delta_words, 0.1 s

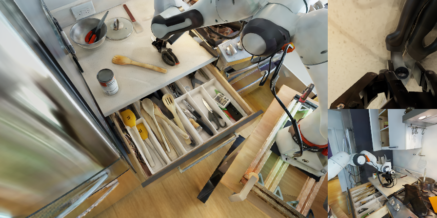R -11 867 782, -4 100 2, -64 -1 -77, 34. Camera 880, 0 90 44, 100 0 0

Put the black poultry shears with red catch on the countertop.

R right 1 up 2 away 1 tipaway 0 close 34
